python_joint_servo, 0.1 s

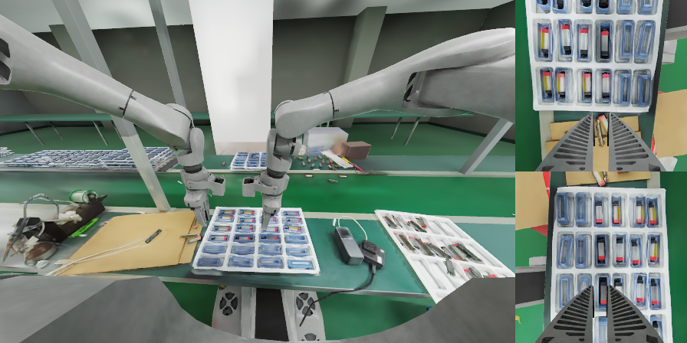R joints 26 -25 -111 -113 91 -64 9, 145 14 116, 4 14 -99, 100 -4 3, 22. L joints -52 43 150 -123 -55 45 -41, 165 250 117, 0 6 -100, -100 1 0, 23. Base. Camera -236 24 577, 86 2 -50, 1 -100 -2
right.servo_j([0.449, -0.443, -1.930, -1.980, 1.597, -1.113, 0.154])
right.gripper.move(0.022)
left.servo_j([-0.901, 0.758, 2.614, -2.141, -0.960, 0.779, -0.710])
left.gripper.move(0.023)
base.move(0.000, 0.000, 0.000)

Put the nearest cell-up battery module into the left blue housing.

right.servo_j([0.505, -0.394, -1.943, -1.925, 1.553, -1.182, 0.288])
right.gripper.move(0.024)
left.gripper.move(0.024)
